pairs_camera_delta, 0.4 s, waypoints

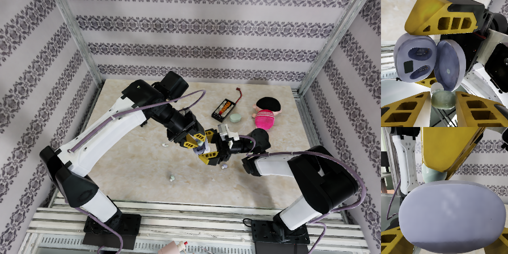R 33 69 678, -99 4 -15, -12 -81 57, 58. L 26 44 625, 67 56 49, 74 -60 -32, 20. Camera 837, 1 -57 -82

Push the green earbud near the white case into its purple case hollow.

R: position x=+0 y=+0 z=+0 rotation rx=+0.2 ry=-0.1 rz=+0.0 grip=-7 | L: position x=-10 y=+11 z=+11 rotation rx=-2.4 ry=-3.6 rz=+1.6 grip=-3
